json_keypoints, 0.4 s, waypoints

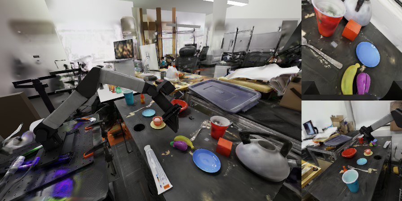R 536 -232 66, 30 -72 -63, -69 -62 38, 45. Camera 267 -546 419, 39 82 -42, 88 -47 -9
{"arm": {"points": [500.1, -145.5, 141.2, 558.7, -211.7, 53.8, 514.0, -251.9, 78.5]}}

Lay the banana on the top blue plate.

{"arm": {"points": [513.2, -172.9, 100.0, 575.6, -238.1, 14.5, 530.5, -278.8, 37.3]}}
